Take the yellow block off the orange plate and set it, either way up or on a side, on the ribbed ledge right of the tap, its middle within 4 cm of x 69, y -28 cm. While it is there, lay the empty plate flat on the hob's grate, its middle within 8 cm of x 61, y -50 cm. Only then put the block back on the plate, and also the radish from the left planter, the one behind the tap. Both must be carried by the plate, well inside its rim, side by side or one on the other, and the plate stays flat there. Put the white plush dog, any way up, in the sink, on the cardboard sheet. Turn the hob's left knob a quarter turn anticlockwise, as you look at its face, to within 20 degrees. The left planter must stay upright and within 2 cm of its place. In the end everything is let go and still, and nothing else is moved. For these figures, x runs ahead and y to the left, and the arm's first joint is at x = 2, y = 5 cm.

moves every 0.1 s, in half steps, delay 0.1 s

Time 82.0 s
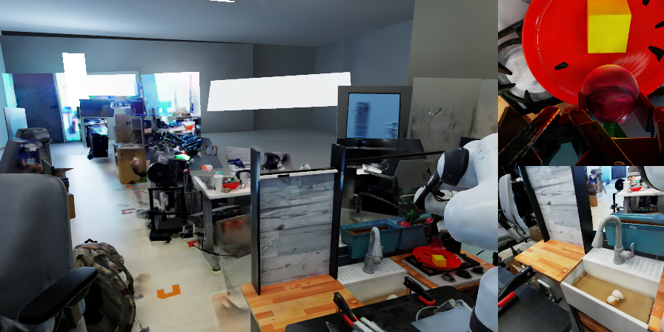C513 R706659568506594533401502512050e656547452

R507538520
R505532516
R504528512
R503522510
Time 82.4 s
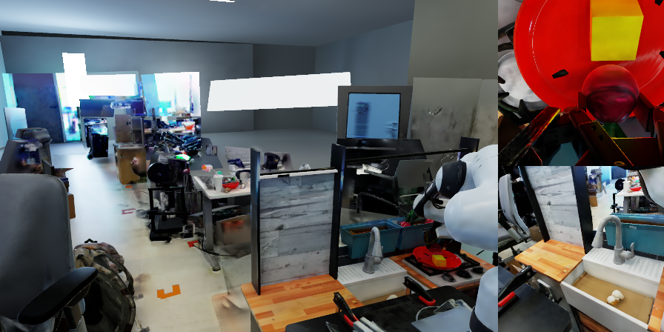C513 R706666570506594534401501512050e656557452

R502520509
R502512509
R502506509
R502500506
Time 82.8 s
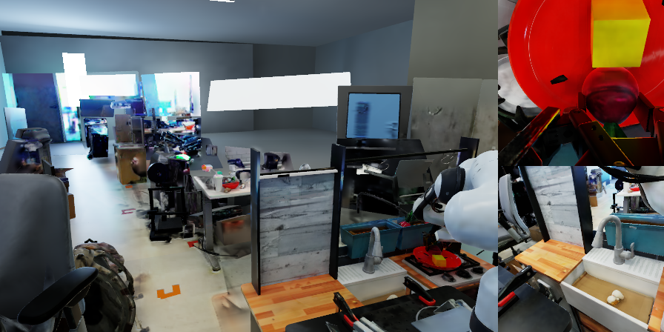C513 R706668570506594534401501512050e656560452

R502498506
R502498503
hold
hold
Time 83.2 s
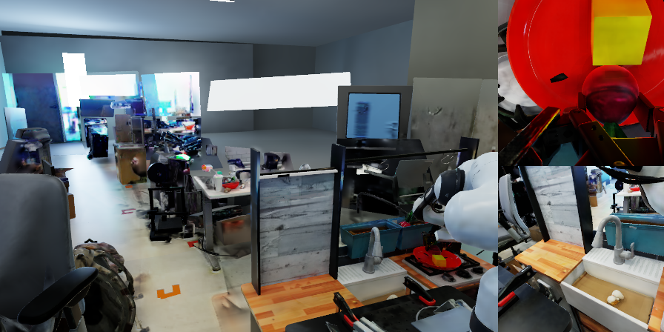C513 R707668571505594535401501513050e656561452

hold
R500498500500500500522
R500496500500500500522
R500496500500498500522
